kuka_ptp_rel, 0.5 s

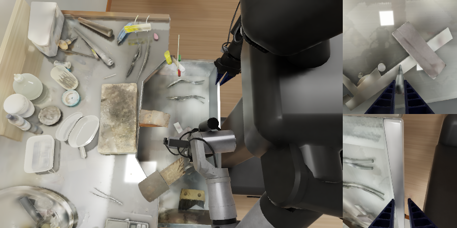R joints 52 -23 -3 -116 -68 48 -41, 48 -243 -188, 34 34 -88, -94 2 -35, 21. L joints -22 35 -70 -122 15 81 11, 170 51 -176, 20 -17 -97, -6 -99 16, 14. Camera 238 252 780, 2 -33 -94, -100 -5 0

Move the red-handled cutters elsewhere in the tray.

R: GRIP(18.2)
L: PTP_REL {A1 2.37, A2 -15.91, A3 0.68, A4 11.40, A5 -4.20, A6 -1.50, A7 -7.57}
L: GRIP(0.0)
